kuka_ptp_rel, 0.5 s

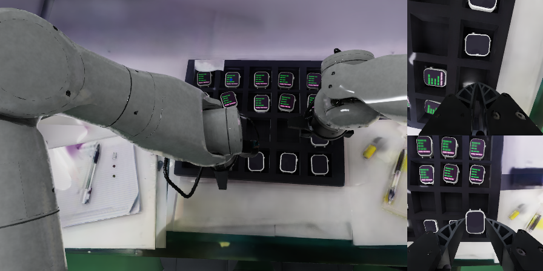R joints 11 -52 -44 -108 163 18 -51, 336 -144 80, 0 0 -100, 0 -100 0, 37. L joints -15 -81 57 -109 -98 33 6, 289 67 32, 0 0 -100, -100 -10 0, 7. Camera 137 -2 846, 26 14 -96, 3 -99 -14

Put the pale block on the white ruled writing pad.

R: GRIP(30.2)
L: PTP_REL {A1 -4.54, A2 1.42, A3 -1.17, A4 -3.17, A5 -1.15, A6 1.57, A7 -1.30}
L: GRIP(1.5)
